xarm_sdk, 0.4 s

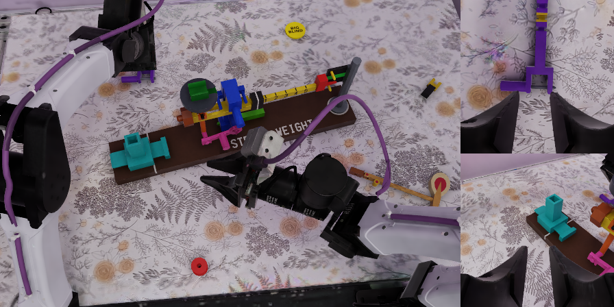R 223 37 166, 42 91 0, 91 -42 0, 25. L 529 180 74, 66 1 -75, -2 -100 -2, 32. Camera -47 19 813, 42 -2 -91, -7 -100 -1
right.set_servo_cartesian([223.1, 37.2, 166.1, -28.4, -89.7, -86.3])
right.set_gripper_position(251)
left.set_servo_cartesian([528.6, 179.6, 74.4, -178.2, -41.2, -2.1])
left.set_gripper_position(320)

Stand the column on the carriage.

right.set_servo_cartesian([223.0, 37.4, 166.2, -25.3, -89.7, -89.3])
right.set_gripper_position(255)
left.set_servo_cartesian([564.5, 173.9, 41.2, -180.0, -44.8, -2.7])
left.set_gripper_position(319)
